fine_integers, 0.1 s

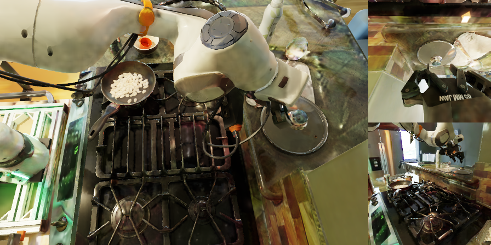R 830 -17 276, 58 4 -81, -3 100 3, 67. Camera 559 -309 798, 3 46 -89, 100 -5 0
82953,-1697,27614,-259,25173,492,6730

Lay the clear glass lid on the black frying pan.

85763,-1334,27103,-256,24820,87,6721
